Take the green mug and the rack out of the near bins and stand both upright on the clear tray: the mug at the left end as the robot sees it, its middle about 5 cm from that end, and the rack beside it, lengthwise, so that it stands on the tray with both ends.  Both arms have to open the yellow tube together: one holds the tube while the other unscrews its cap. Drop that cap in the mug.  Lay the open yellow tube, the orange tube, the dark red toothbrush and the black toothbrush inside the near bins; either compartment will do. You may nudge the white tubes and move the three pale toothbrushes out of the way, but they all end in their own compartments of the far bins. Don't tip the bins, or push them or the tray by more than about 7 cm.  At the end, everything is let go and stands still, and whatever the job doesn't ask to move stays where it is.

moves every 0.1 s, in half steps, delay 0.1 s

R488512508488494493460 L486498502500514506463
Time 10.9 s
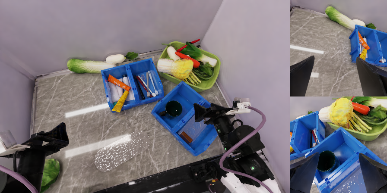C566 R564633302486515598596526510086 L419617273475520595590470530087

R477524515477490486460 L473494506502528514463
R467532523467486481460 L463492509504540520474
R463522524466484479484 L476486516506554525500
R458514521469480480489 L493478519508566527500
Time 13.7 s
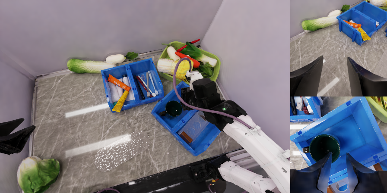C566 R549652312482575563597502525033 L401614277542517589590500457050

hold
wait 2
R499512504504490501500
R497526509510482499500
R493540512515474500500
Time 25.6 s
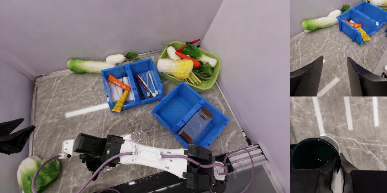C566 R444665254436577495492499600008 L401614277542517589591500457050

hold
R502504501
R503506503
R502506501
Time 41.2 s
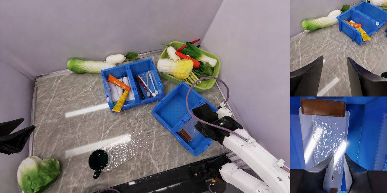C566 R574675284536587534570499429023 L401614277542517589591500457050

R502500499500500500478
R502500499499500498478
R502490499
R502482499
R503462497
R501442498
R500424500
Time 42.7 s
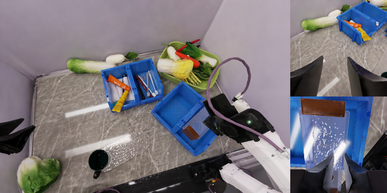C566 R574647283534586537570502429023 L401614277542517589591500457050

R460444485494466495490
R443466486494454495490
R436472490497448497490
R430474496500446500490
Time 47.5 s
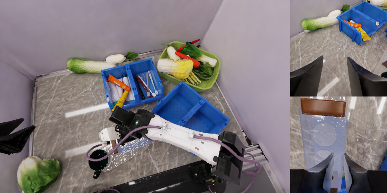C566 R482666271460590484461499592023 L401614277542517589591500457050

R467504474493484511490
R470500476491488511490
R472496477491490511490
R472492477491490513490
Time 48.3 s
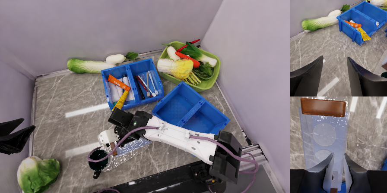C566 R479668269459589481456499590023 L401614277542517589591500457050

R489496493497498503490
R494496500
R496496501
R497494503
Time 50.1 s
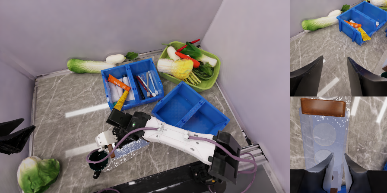C566 R477667267458588478453500588023 L401614277542517589591500457050

R499524498506486492490
R511524501505492494490
R512524505503494497490
R512528505
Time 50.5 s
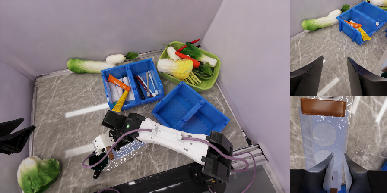C566 R475668267461589478449499586023 L401614277542517589591500457050

R512530505
R508530506
R504528507
R502528508
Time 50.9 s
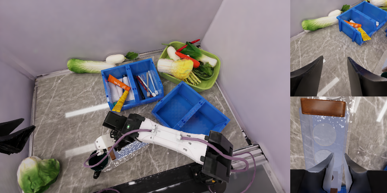C566 R476670266462590477448500585023 L401614277542517589591500457050

R504528507
R504526507
R504522507
R504520507
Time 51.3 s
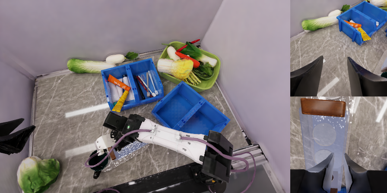C566 R476671266462590478448499585023 L401614277542517589591500457050

R504520507
R506520506
R506518506
R504512505
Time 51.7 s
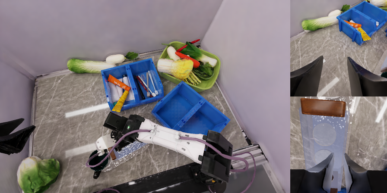C566 R476673266462590478447499585023 L401614277542517589591500457050

R501504504
R501504502
R502504501
hold
hold
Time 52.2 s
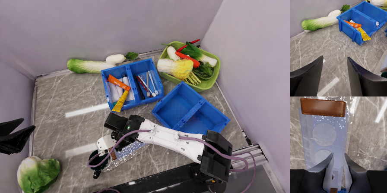C566 R476673266462590478446498584023 L401614277542517589591500457050

hold
hold
hold
R502500501499502498514
R502500501499502498514
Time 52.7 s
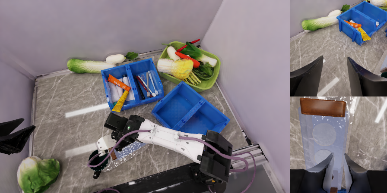C566 R476674266462590478446498584023 L401614277542517589591500457050

R502500501499502498514
hold
hold
hold
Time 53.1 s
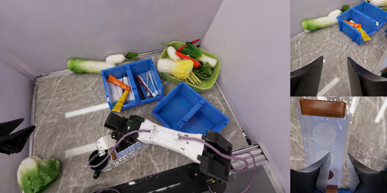C566 R476674267462590478446498584036 L401614277542517589591500457050

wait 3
R494474502501500504500
R487446506503500510500
R485412519505506515500
R483384532506510521500
R500396556504524522500
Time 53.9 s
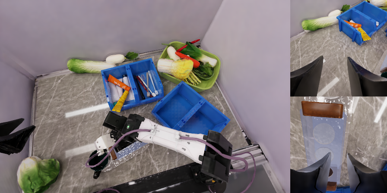C566 R475670268461590479447497585036 L401614277542517589591500457050

R518414574503534522500
R524434564501532518500
R524448566499534519500
R520458567499536519500
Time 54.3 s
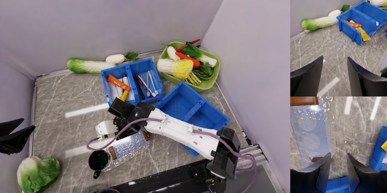C566 R478661279453587486461494592036 L401614277542517589591500457050

R514464554499530519500
R515458564501534523500
R516450573502538527500
R508450560503532524500
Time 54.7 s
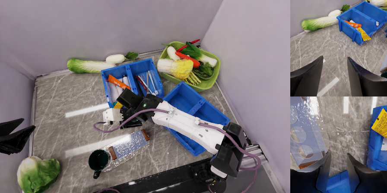C566 R483662288449586492477495597036 L401614277542517589591500457050

R510448568504536526500
R509448572504536526500
R508452560505532524500
R511450572506536525500
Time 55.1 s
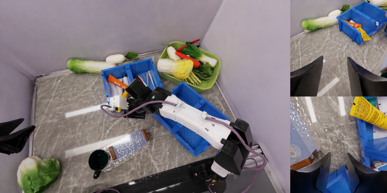C566 R487660300443582502498496600036 L401614277542517589591500458050

R514448575506538525500
R508450562505532524500
R514446573508536525500
R515446577508538525500
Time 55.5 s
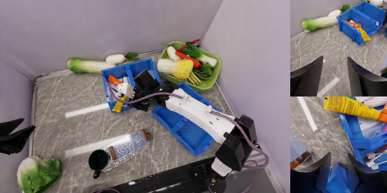C566 R491659310440579511516498599036 L401614277542517589591500458050

R509448564509532522500
R514448573507536523500
R514450579507540523500
R509450570509534522500
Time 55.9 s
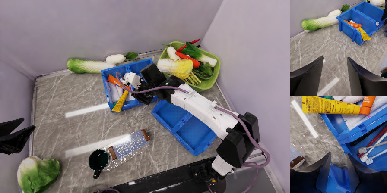C566 R494657318439577520531500595036 L401614277542517589591500458050

R509452579509540522500
R508456581509542524500
R499460567509534522500
R501470565509538522500
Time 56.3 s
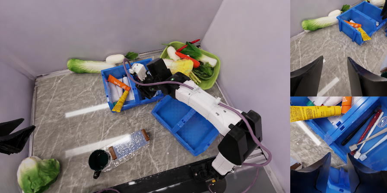C566 R498655328439573532550504587036 L401614277542517589591500458050

R499482559506544521500
R493498546505550524500
R493514533505552524500
R493508525506540519500
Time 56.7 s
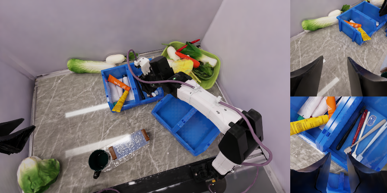C566 R500658333443570543566508574036 L401614277542517589591500458050

R489492524508540520500
R480472525513538523500
R479476519515536523500
R480476510514526519500
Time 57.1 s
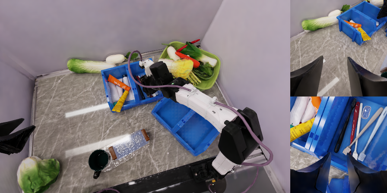C566 R501662335449569551577512562036 L401614277542517589591500458050

R480470510515524521500
R479464515517526522500
R481466514515530523500
R481464512515528521500
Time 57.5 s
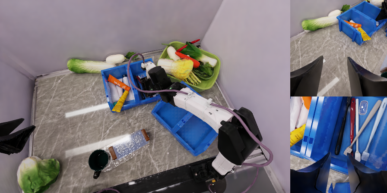C566 R501666335454568556584514552036 L401614277542517589591500458050

R481456512516520518500
R483454512517512516500
R484454509517508514500
R483454507516504512500
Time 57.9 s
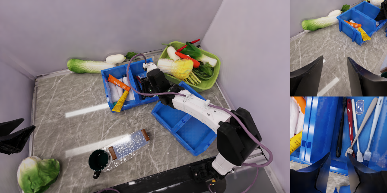C566 R501667336457566561588517544036 L401614277542517589591500458050

R483454505514502510500
R483452505516500510500
R484456503514500510500
R489460503511500509500
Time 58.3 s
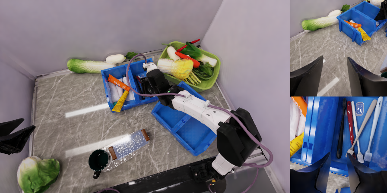C566 R500665336456564563588517544036 L401614277542517589591500458050

R493474504508500506500
R499492504
R501508502
R502512499
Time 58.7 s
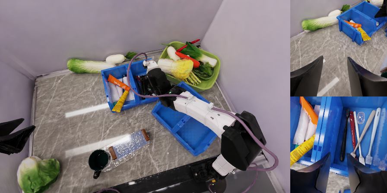C566 R498660337454559567588518544036 L401614277542517589591500458050

R503512497
R501512498
R501512498
R502512499
R501510498
R502510499
R502510499
R501510498
R501510498
R502510499
R502510499
R501508498
R502508499
R502506499
R502506499
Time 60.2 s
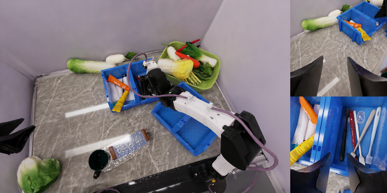C566 R498660337454559566588518544036 L401614277542517589591500458050

hold
hold
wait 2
R494518521504498501491
R486538542509496502491
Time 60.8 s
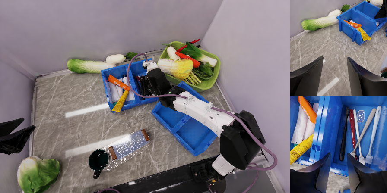C566 R499661336454560566588518544035 L401614277542517589591500458050

R486538544509496502493
R479538554516494504500
R477516563521492508500
R474496564524494511500
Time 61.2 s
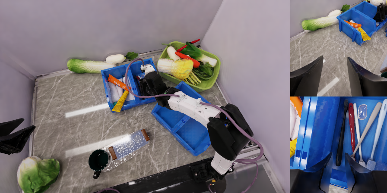C566 R497673339455562564587515546028 L401614277542517589591500458050

R473498554517494509500
R472492544512496507500
R469484541512496507500
R471482536511498507500
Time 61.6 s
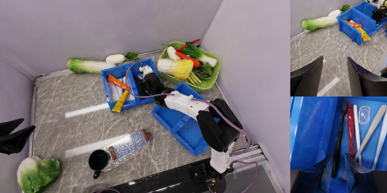C566 R495680344454562564586514548028 L401614277542517589591500458050

R476480530511498507500
R479480527509498508500
R479478527509498508500
R477476528511498507500
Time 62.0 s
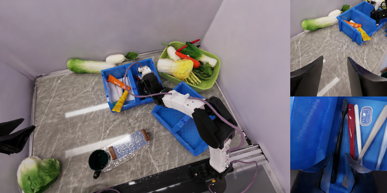C566 R495683344455563563586513549028 L401614277542517589591500458050

R478478530511500507500
R478480530508500506500
R480476529511500507500
R483470526511500507500
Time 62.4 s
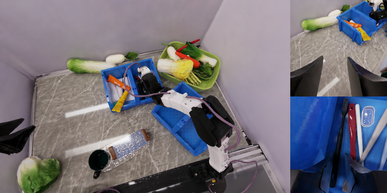C566 R494685346455563563586513549028 L401614277542517589591500458050

R486470521508500506500
R487470521508500506500
R487470521508500506500
R487470521508500506500
R489474518508500506500
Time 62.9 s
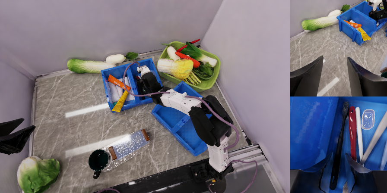C566 R493684347454562564586514549028 L401614277542517589591500458050

R491482513506500505500
R495490506
R497494503
R497496503
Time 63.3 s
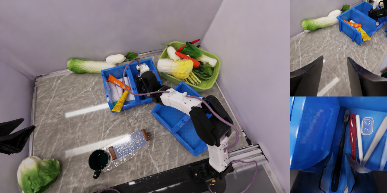C566 R492682348453560565586514549028 L401614277542517589591500458050

R499496502
hold
hold
hold
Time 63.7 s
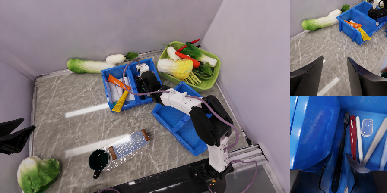C566 R491682348453559565586514549028 L401614277542517589591500458050

hold
R498510501
R497516503499500498500
R497520503
R497522503497500497500
R497520503
R497512505
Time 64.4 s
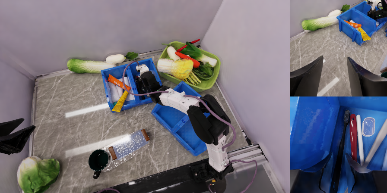C566 R491685349453560565586514549028 L401614277542517589591500458050

R499512502498500499500
R499512502
R500512500
R501512498
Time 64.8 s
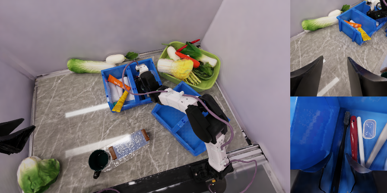C566 R490685350453560565586514549028 L401614277542517589591500458050

R503512495
R503512495
R503512495
R503512495
R503512495
R503512495
R503512495
R503512495
R503512495
R503512495
R505512494
R505512494497500497473
R504512493497500497473
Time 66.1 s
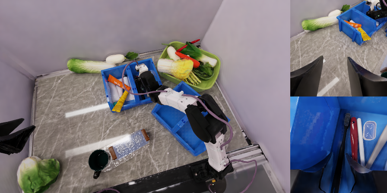C566 R490685350453559565586514549022 L401614277542517589591500458050

R504510493497500497484
R505508494495500497489
R505508494497500497489
R505508494497500497489
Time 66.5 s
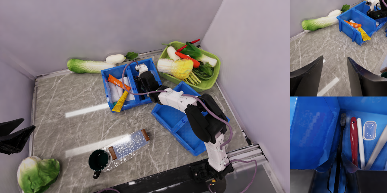C566 R490685350453559565586514549012 L401614277542517589591500458050

R500478506502500501490
R497448518508502506490
R493422525514502510490
R488396529519500513490
R500376529519500513490
R513356528519500513490
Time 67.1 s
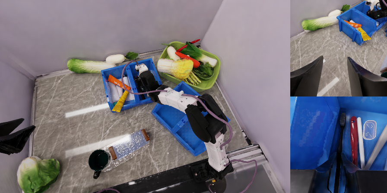C566 R490685350454561564586514549012 L401614277542517589591500458050

R513358528519502515490
R505360530522502516490
R504350528524502516490
R511344522521500513490
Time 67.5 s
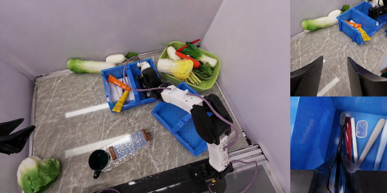C566 R493681351454562563586514548012 L401614277542517589591500458050

R509352522521500513490
R504356528523500514490
R503336524524500516490
R499356519521500514490
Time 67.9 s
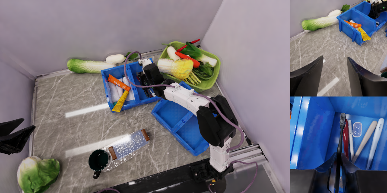C566 R495674351455563563586514549012 L401614277542517589591500458050

R505330515519500513490
R503340518521502514490
R501356518521502514490
R521356513521508513490
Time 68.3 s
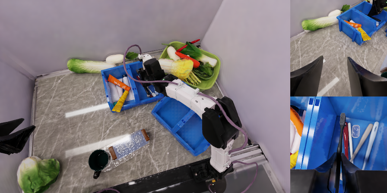C566 R496665351454563563586514549012 L401614277542517589591500458050

R540352507517514509490
R536356510517514509490
R524360516523512514490
R541368517522522512490
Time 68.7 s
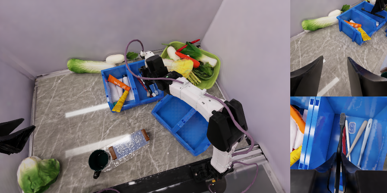C566 R500660349457566562587513547012 L401614277542517589591500458050

R566386509519532509490
R573394507517536507490
R591394504517542507490
R596400500516546505490
